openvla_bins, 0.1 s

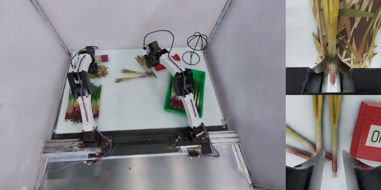R 60 -225 1126, -28 -5 96, 86 -45 23, 34. L -367 -167 1137, -31 34 89, -6 -94 34, 12. Camera 963, -1 -45 -89

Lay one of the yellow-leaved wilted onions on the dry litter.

128 128 128 128 128 128 101 128 128 128 128 128 128 28
